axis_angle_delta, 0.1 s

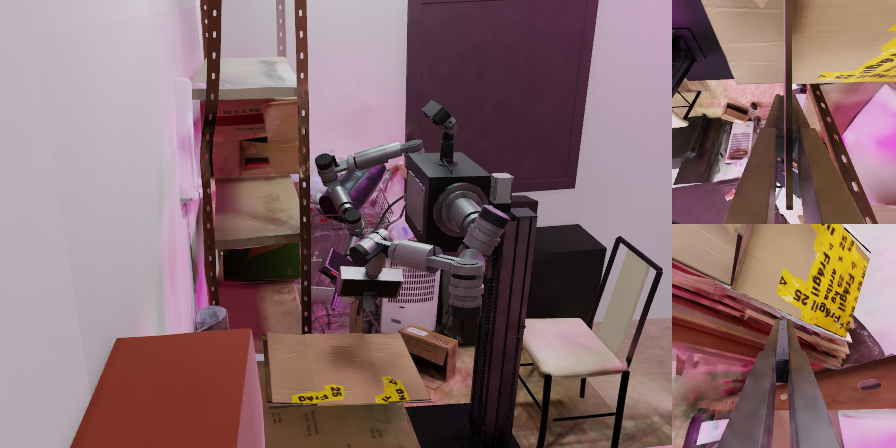R 347 76 142, 35 83 -45, 79 0 62, 0. L 294 266 221, 9 -48 -87, 100 1 10, 3. Camera 527 1773 1033, -10 -93 -34, -99 11 0

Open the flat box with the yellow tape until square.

right position: -0.6 -0.6 0.5; rotation: 0.38 0.92 -0.13 3.8
left position: -0.8 -0.5 0.9; rotation: 0.91 -0.01 -0.40 4.8; gripper: 0.0
